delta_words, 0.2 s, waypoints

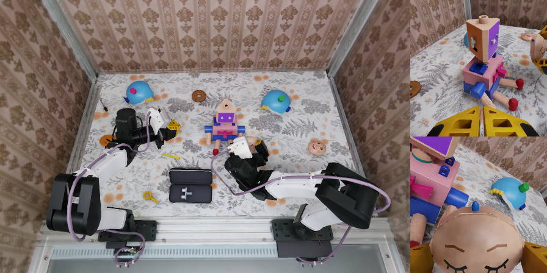R 140 844 433, 14 34 93, 86 -51 6, 70. L -120 772 477, 87 27 42, 43 1 -90, 0. Camera 958, -2 87 49, 100 3 0

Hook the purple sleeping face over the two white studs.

R left 37 up 38 away 24 tipaway 13 tipleft 14 close 41 L right 0 tipaway 0
